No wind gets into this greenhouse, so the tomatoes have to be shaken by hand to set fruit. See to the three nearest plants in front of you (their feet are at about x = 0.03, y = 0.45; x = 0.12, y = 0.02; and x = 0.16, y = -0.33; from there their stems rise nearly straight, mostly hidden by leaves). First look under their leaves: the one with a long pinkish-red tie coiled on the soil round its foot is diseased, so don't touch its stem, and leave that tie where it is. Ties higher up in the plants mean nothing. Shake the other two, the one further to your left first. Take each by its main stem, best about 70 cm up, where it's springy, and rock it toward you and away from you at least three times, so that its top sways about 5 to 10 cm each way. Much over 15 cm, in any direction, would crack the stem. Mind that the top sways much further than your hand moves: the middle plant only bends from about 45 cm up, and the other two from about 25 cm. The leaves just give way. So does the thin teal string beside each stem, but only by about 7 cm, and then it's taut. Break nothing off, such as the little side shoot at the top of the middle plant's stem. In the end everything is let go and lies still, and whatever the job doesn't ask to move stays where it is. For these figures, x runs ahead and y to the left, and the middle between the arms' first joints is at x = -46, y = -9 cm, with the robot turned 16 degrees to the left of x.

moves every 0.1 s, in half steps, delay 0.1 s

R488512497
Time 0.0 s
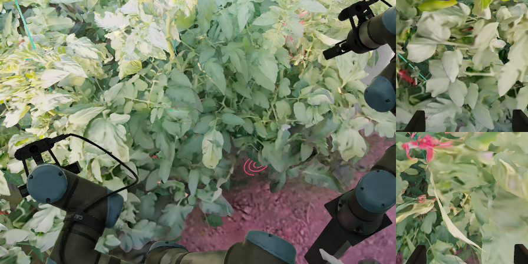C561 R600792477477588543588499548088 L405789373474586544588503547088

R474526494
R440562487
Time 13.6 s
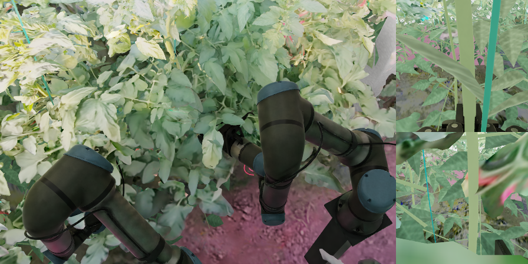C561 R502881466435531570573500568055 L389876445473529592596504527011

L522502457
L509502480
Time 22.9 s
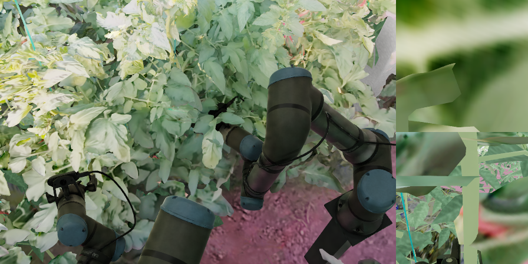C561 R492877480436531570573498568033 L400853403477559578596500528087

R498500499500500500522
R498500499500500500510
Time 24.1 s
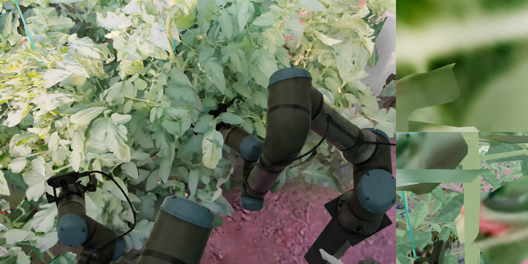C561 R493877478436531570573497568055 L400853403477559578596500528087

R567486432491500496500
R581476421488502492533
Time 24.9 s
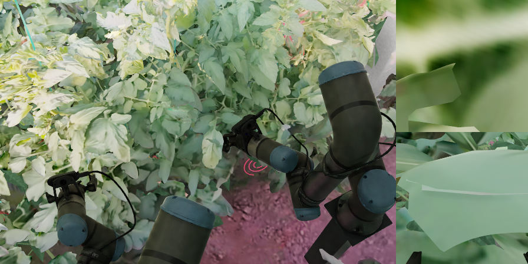C561 R519865454444550566576500565087 L400853403477559578596500528087

R529474480494502495500
R512490493
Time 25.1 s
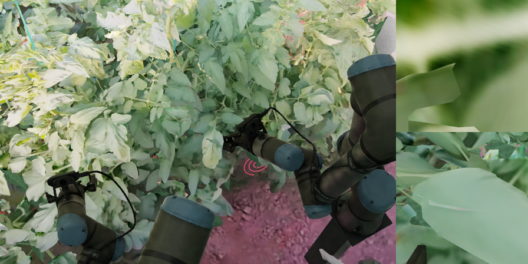C561 R522863452445552565576500565087 L400853403477559578596500528087

R506494496
hold
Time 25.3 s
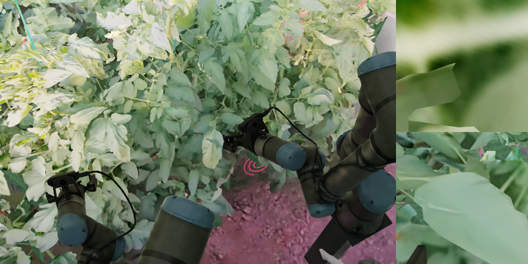C561 R523862452445553565576500565087 L400853403477559578596500528087

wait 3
R506496496498502499500 L502492492498500499500
R511492494495502497500 L503484484495498497500
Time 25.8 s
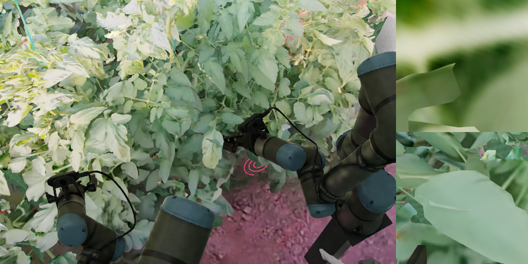C561 R523862451446553565576500564087 L400853403478559577596499528087

R526476483490504493500 L506458463490496498500
R537466478485506489500 L510440450486494498500
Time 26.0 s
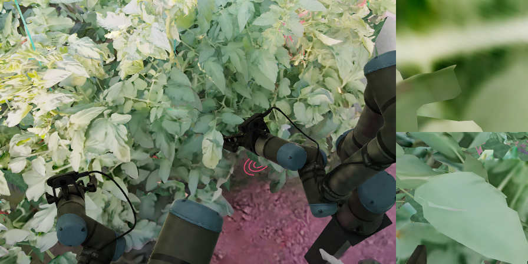C561 R525861451447556564577500564087 L401850400478562575596499529087

R541452473485508489500 L512424442484494497500
R538452476485508489500 L511424443482494496500
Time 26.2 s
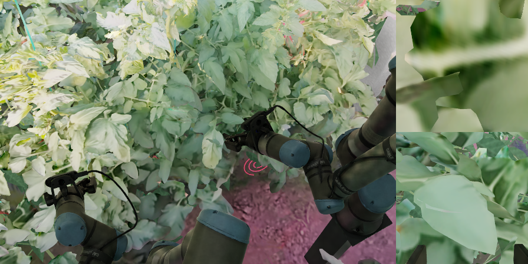C561 R529857448452561562579499562087 L402844395477566572595499531087

R535448477485506491500 L509422447483492494500
R534448479485506491500 L510420450485492495500
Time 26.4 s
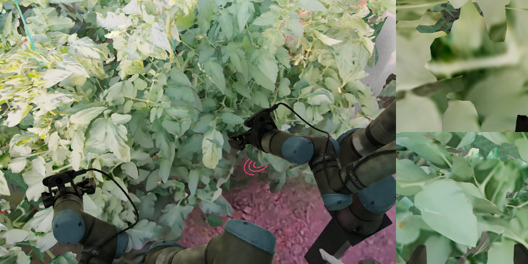C561 R533852446455566561580499560087 L403837390477570567594499533087

R533446480486506491500 L509418451485492495500
R533446480486506491500 L509418451486494496500
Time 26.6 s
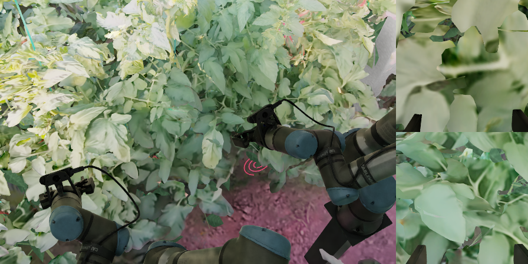C561 R536847444459570558581499558087 L404829386476574563593499536087

R533444482486506491500 L508416455485494495500
R533442482486506491500 L509416458486494496500
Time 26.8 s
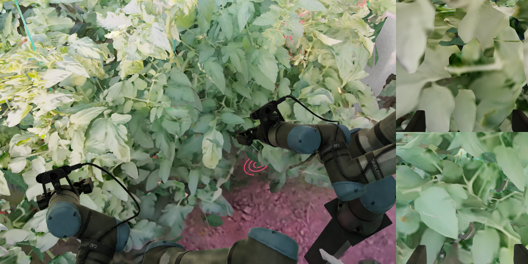C561 R539842442462573556582500557087 L405822381477577559593499538087

R526448486488504492500 L508424464486496496500
R522456486489504495500 L506436468490496498500
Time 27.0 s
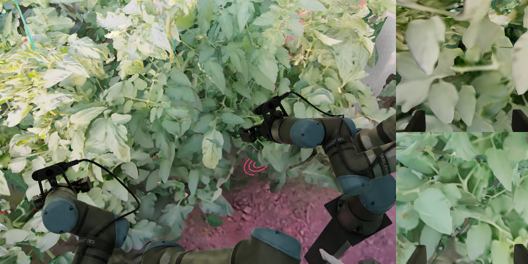C561 R542837441465577554583500555087 L406814378477580556592500539087

R515472492493502497500 L503456479493496497500
R511480496 L502470486
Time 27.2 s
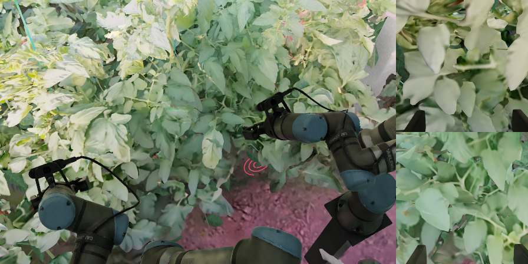C561 R544834440466578552584500554087 L406809375477582553592500540087

R504490497 L501488494
R501494498 L500496496
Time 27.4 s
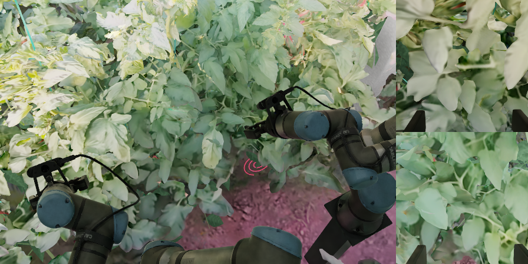C561 R544833440466579552584500555087 L406808375477582552591499541087

hold
hold
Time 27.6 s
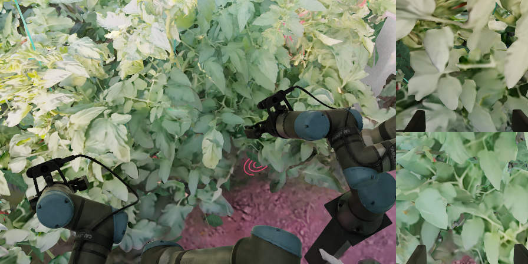C561 R544833440466579552584500555087 L406808375477582552591500541087

hold
hold
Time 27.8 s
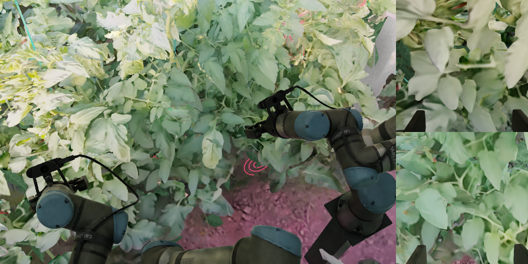C561 R544833440466579552584500555087 L406808375477582553591500541087

hold
hold
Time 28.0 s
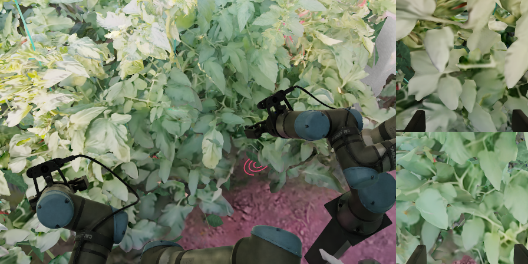C561 R544833440466579552584500555087 L406808375477582553591500541087

hold
hold
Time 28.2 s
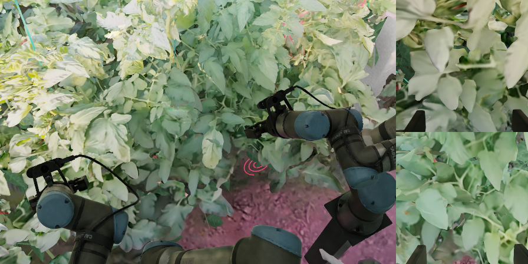C561 R544833440466579552584500555087 L406808375477582553591500541087

hold
hold
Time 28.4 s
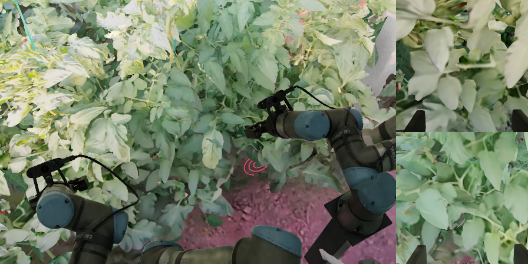C561 R544833440466579552584500555087 L406808375477582553591500541087

hold
hold
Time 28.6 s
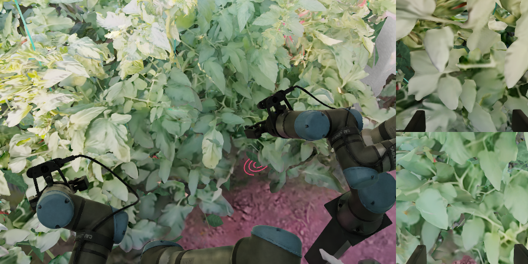C561 R544833440466579552584500555087 L406808375477582553591500541087

hold
hold
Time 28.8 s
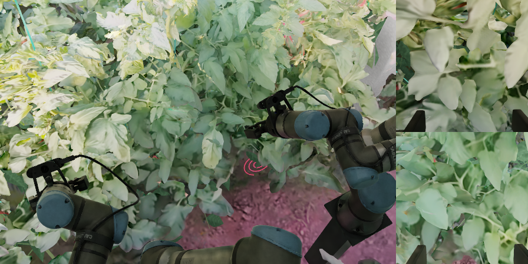C561 R544833440466579552584500555087 L406808375477582553591500541087

done
